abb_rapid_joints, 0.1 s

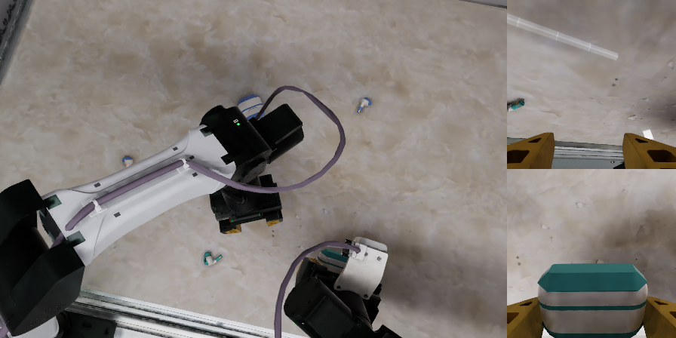R joints 60 70 33 -30 24 63, 185 -122 71, 53 10 -84, -8 -98 -17, 59. L joints -42 118 90 -68 22 -62, 234 16 69, -31 -22 -92, 40 -91 8, 40. Camera 151 -7 779, 24 6 -97, 21 -98 -1
T_ROB_R: MoveAbsJ [59.9,69.7,33.5,-30.4,23.8,62.6], vmax, fine, tool0;
T_ROB_R: g_MoveTo 59.4;
T_ROB_L: MoveAbsJ [-42.0,118.0,90.4,-67.7,22.3,-62.3], vmax, fine, tool0;
T_ROB_L: g_MoveTo 39.9;

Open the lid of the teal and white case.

T_ROB_R: MoveAbsJ [63.7,61.4,27.3,-19.0,31.3,51.1], vmax, fine, tool0;
T_ROB_R: g_MoveTo 49.0;
T_ROB_L: MoveAbsJ [-41.7,118.3,91.0,-69.0,23.8,-61.1], vmax, fine, tool0;
T_ROB_L: g_MoveTo 29.0;
